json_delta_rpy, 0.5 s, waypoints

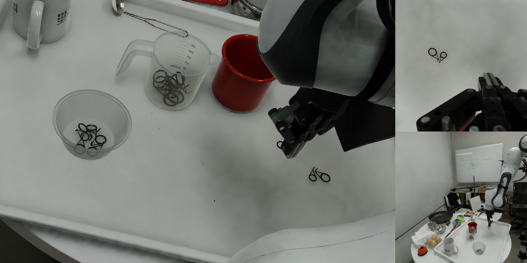R 445 -36 87, 0 0 -100, -57 82 0, 1. Camera -93 177 705, 64 -11 -76, 14 -95 26

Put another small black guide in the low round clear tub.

{"arm": {"position": {"x": -16.0, "y": 180.1, "z": 18.9}, "rotation": {"roll": 0.2, "pitch": -0.1, "yaw": 15.6}, "grip": 0.00}}
